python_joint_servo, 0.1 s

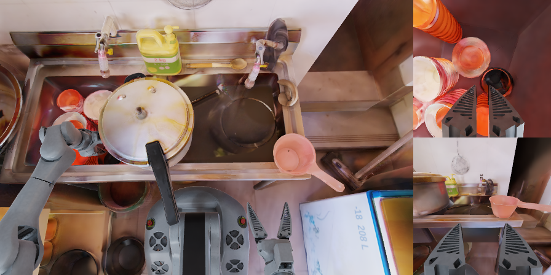R joints -144 5 8 -167 4 -24 6, 354 -258 340, 93 0 -37, 0 -100 0, 119. L joints 7 51 71 -68 10 29 -71, 620 414 168, 16 5 -99, -96 -25 -17, 33. Camera 325 -49 1186, 31 0 -95, -1 -100 0
right.servo_j([-2.519, 0.081, 0.140, -2.916, 0.076, -0.422, 0.107])
right.gripper.move(0.119)
left.servo_j([0.124, 0.893, 1.237, -1.187, 0.179, 0.504, -1.235])
left.gripper.move(0.033)

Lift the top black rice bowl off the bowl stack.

left.servo_j([0.125, 0.869, 1.242, -1.142, 0.175, 0.482, -1.217])
